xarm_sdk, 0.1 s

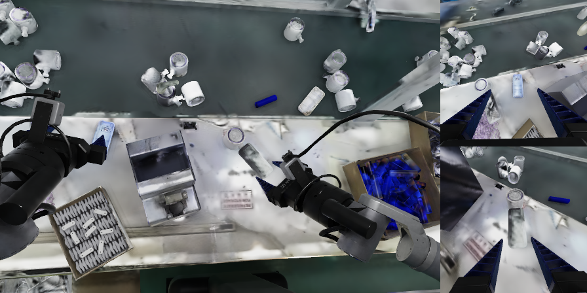R 309 -40 48, 58 48 -66, 64 -77 0, 63. L 379 411 152, 68 -15 -72, -21 -98 0, 103. Camera 144 212 824, 28 -16 -95, -5 -99 15
right.set_servo_cartesian([309.3, -39.6, 47.6, 179.8, -48.7, 40.1])
right.set_gripper_position(517)
left.set_servo_cartesian([378.9, 410.7, 152.4, -179.8, -44.3, -12.5])
left.set_gripper_position(846)

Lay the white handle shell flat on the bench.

right.set_servo_cartesian([318.0, -44.7, 81.0, 179.9, -48.7, 37.4])
right.set_gripper_position(655)
left.set_servo_cartesian([378.8, 410.9, 152.3, -179.8, -44.3, -12.5])
left.set_gripper_position(847)
